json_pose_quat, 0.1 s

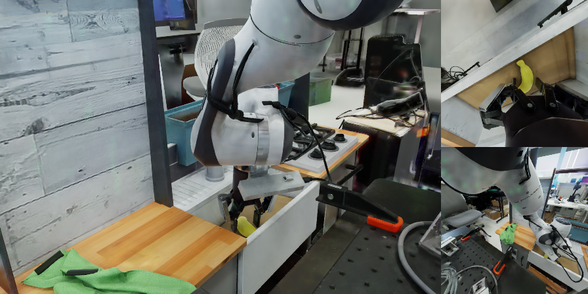R 617 -289 -71, 9 -4 -100, 46 89 0, 52. Camera 180 321 434, 60 -71 -38, -76 -64 0
{"arm": {"position": [0.617, -0.289, -0.071], "rotation": [0.047, 0.237, 0.970, -0.009], "gripper": 0.052}}

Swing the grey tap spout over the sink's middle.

{"arm": {"position": [0.615, -0.287, -0.039], "rotation": [0.048, 0.237, 0.970, -0.011]}}
